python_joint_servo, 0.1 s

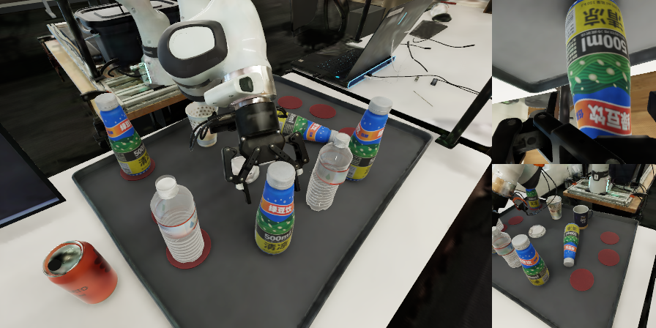R joints 8 43 -29 -100 -60 190 81, 771 -152 133, 64 -26 -72, 39 92 1, 88. Camera 943 -350 477, -55 44 -71, 64 77 -1
arm.servo_j([0.133, 0.751, -0.503, -1.750, -1.053, 3.311, 1.421])
arm.gripper.move(0.088)

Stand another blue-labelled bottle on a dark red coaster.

arm.servo_j([0.095, 0.804, -0.460, -1.679, -1.036, 3.280, 1.403])
